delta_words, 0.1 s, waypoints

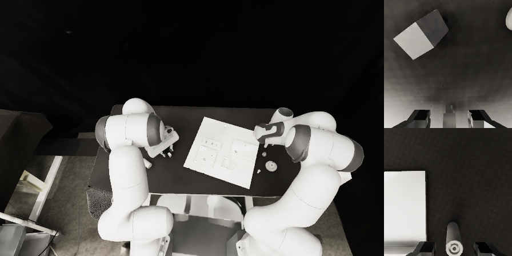R 457 1093 661, 0 100 0, 93 0 -36, 36. L -136 1127 610, 36 84 -41, 75 0 67, 36. Camera 1152, 1 82 57, 100 -1 0

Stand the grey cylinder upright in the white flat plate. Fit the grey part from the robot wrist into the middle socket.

R right 0 tipaway 0 L down 1 tipaway 0 close 1
